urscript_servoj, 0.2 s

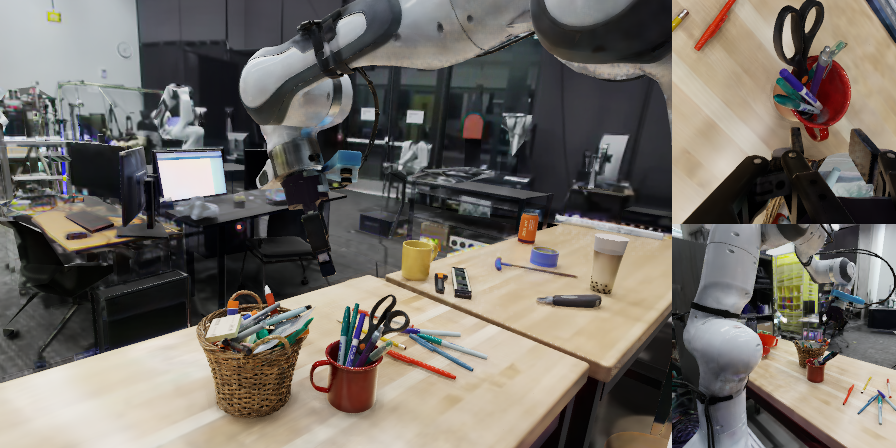R joints 1 15 3 -97 0 84 -44, 506 35 196, -45 -3 -89, -68 67 32, 36. Camera 38 466 428, 71 -67 -23, -68 -73 6
servoj([0.0159, 0.2557, 0.0549, -1.6845, 0.0023, 1.4747, -0.7728])
rq_move(143)

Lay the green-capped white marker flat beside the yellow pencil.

servoj([0.0049, 0.4802, 0.0607, -1.4196, -0.0163, 1.2694, -0.9598])
